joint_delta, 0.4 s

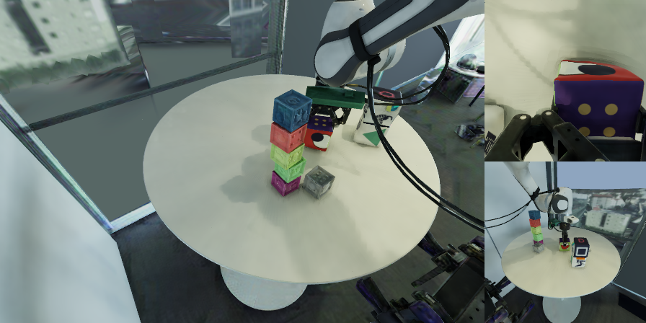R joints -6 38 0 -100 0 135 46, 662 -70 52, -2 0 -100, 75 66 -2, 72. Camera 294 433 518, 59 -35 -72, -53 -85 -2

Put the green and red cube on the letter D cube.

R501501500493500520500460
